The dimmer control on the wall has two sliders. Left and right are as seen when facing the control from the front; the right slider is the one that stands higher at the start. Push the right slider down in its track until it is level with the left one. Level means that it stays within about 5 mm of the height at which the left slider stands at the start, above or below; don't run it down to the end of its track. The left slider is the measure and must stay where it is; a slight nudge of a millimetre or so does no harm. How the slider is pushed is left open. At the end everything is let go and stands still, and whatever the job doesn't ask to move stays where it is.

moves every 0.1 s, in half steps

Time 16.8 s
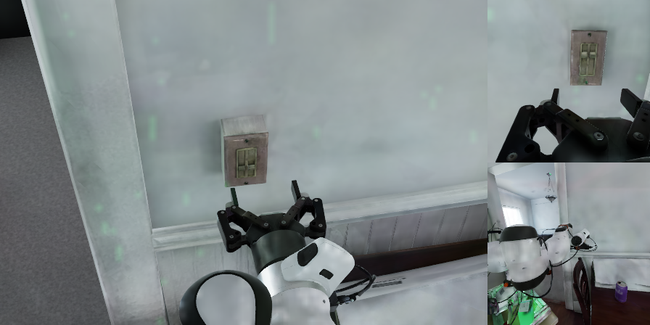C545 R507679417483504599401500483088e506674247

hold
hold
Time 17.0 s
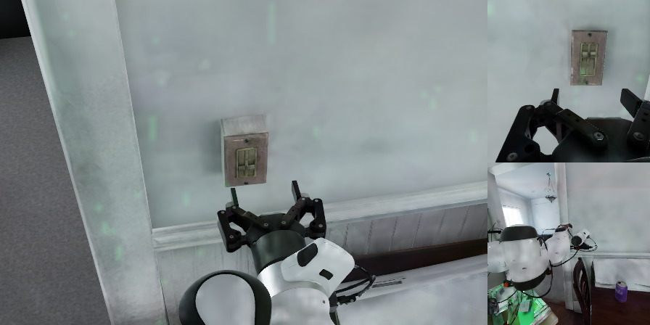C545 R507679417484504599401500484088e506674247

hold
hold
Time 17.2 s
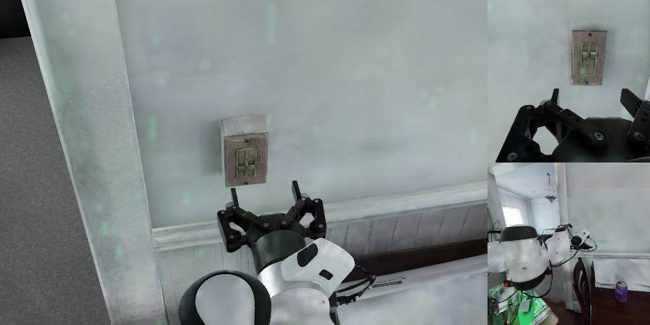C545 R508679417484504599401500484088e506674247

hold
hold
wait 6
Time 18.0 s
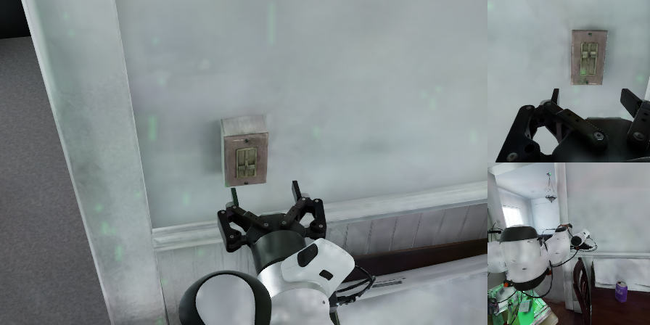C545 R508679417484504599401500484088e506675247

hold
hold
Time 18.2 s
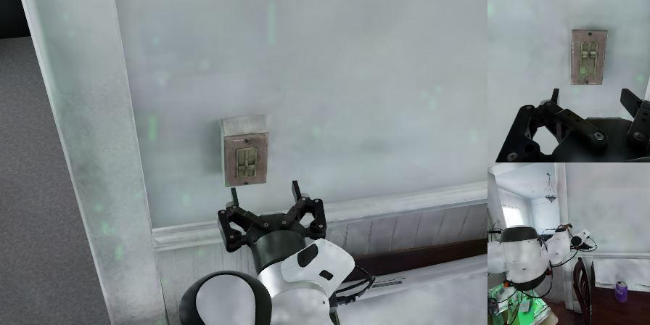C545 R508679417484504599401499484088e506675247

done
